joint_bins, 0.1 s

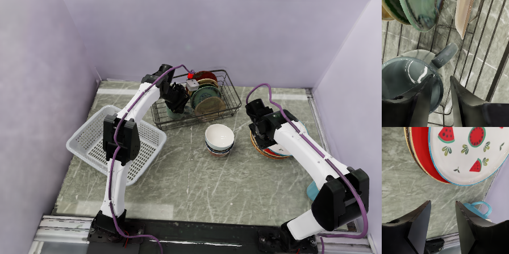R joints 24 91 78 -59 27 -1, 316 -250 158, 43 -30 -85, 26 -86 44, 38. L joints -16 133 124 -53 24 37, 506 108 106, 30 -52 -80, -86 -51 1, 28. Camera -122 24 903, 55 3 -83, 5 -100 -1

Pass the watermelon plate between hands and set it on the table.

128 135 123 144 128 120 104 128 128 128 128 128 128 78
